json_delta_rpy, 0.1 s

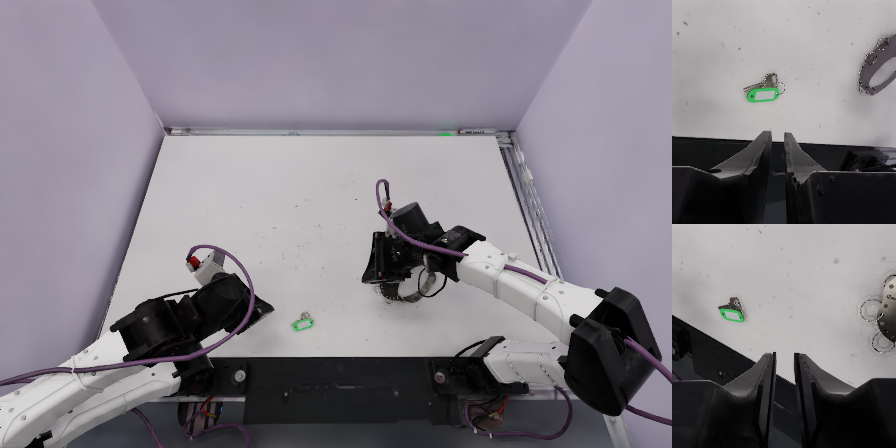R 196 -68 120, 25 54 -80, 15 -84 -52, 13. L 119 157 134, 56 -33 -76, 37 -72 58, 13. Camera -110 11 854, 52 0 -86, 0 -100 0

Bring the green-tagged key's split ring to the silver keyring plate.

{"right": {"position": {"x": -5.0, "y": 10.6, "z": -7.5}, "rotation": {"roll": 0.5, "pitch": 2.8, "yaw": 2.7}, "grip": 0.13}, "left": {"position": {"x": -7.6, "y": -4.8, "z": -9.5}, "rotation": {"roll": -0.8, "pitch": 2.3, "yaw": -0.4}, "grip": 0.13}}
